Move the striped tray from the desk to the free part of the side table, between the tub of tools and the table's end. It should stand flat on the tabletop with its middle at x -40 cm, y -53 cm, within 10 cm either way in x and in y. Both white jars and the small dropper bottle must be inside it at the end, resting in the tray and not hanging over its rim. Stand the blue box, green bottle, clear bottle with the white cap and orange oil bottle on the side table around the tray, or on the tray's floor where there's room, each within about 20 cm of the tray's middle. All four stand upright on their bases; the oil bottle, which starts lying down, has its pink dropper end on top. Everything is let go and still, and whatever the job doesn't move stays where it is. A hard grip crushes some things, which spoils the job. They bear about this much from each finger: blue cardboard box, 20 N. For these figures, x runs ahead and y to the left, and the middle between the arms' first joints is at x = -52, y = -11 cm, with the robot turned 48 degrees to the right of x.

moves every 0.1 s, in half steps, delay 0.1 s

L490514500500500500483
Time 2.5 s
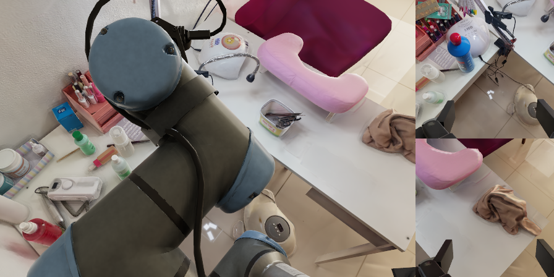C561 R662616341498589545600499507088 L482612330498587549600499506088

L479528501500500500483
L456558502496496499483
L442578503494492499500
L421606503488486497500
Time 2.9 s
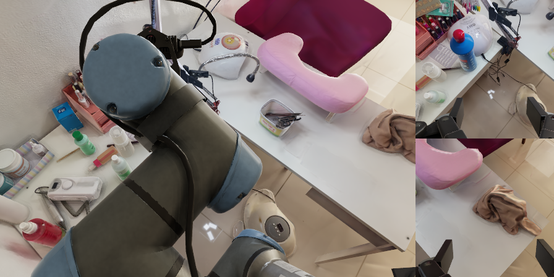C561 R662616341498589545600499507088 L478619331498588548600499507071

L415614503488484499500
L411622502484480498500
L411622502484480496500
L411622502482478496500
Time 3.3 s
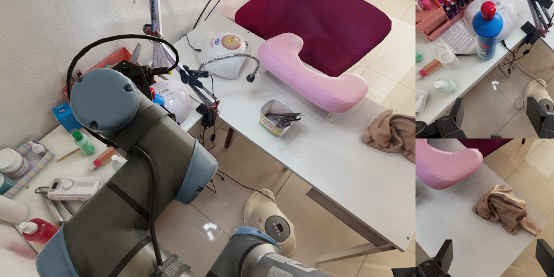C561 R662616341498589545600499507088 L463639331494591540598499517071

L409622502482478496500
L409622502482480496500
L409620502484482496500
L417612504488486497500
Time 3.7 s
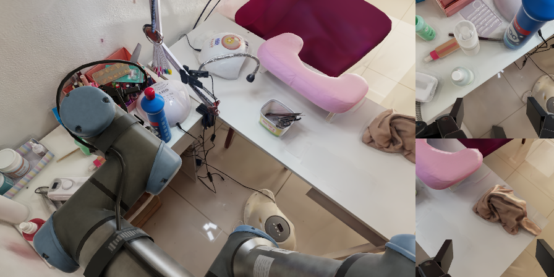C561 R662616341498589545600499507088 L447661332492595529595499530071

L425604504492488498500
L444576502496494499500
L459554499
L482524500
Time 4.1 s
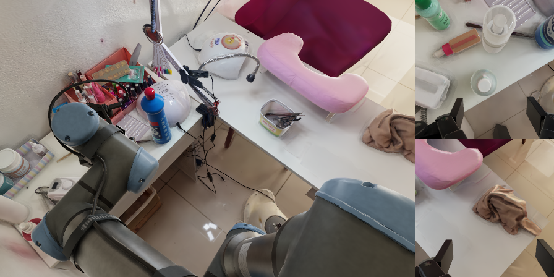C561 R662616341498589545600499507088 L434678332491597524593500536071

L492510500
hold
hold
L498512502
L495524503
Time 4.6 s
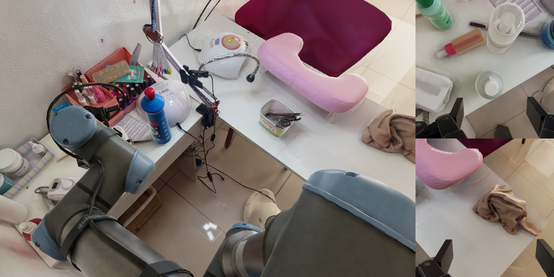C561 R662616341498589545600499507088 L433680332491597524593500536071

L492548506
L491562510
L493574515
L492574517
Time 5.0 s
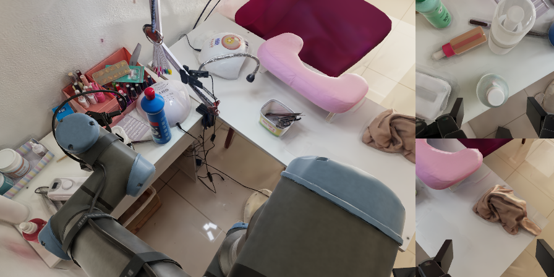C561 R662616341498589545600499507088 L431688333491597524593500536071

L495560513
L496544509
L499520506
L500510502
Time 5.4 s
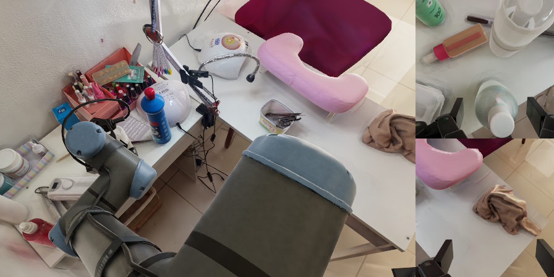C561 R662616341498589545600499507088 L430698336491597524593500536071

hold
hold
hold
L500500500500500500460
L500500500500500500460
